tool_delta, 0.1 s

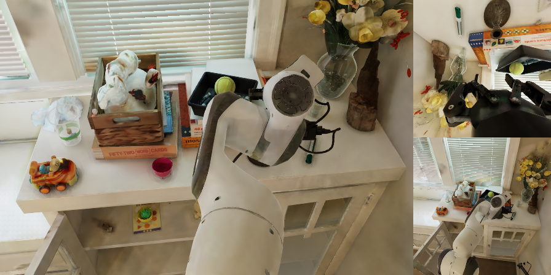R 183 556 720, 12 60 79, -99 9 8, 77. Camera 1170, 0 71 71, 100 0 0

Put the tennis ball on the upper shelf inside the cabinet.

R494527510499505499501
